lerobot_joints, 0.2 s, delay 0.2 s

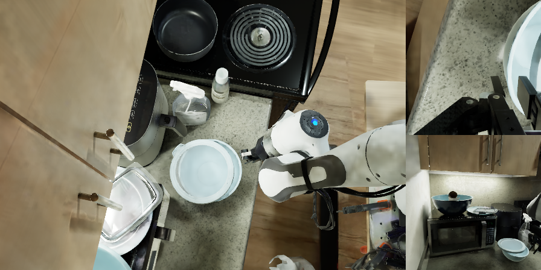R joints 0 12 -4 -146 67 173 9, 485 -84 128, 32 8 -94, 92 21 33, 20. Camera 604 160 1508, 1 -22 -98, -100 -4 -1
{"j1.pos": 0.2, "j2.pos": 12.3, "j3.pos": -3.8, "j4.pos": -145.8, "j5.pos": 66.8, "j6.pos": 172.8, "j7.pos": 9.1, "grip.pos": 23}

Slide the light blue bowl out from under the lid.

{"j1.pos": -0.7, "j2.pos": 12.7, "j3.pos": -3.0, "j4.pos": -145.3, "j5.pos": 67.7, "j6.pos": 173.1, "j7.pos": 8.0, "grip.pos": 23}
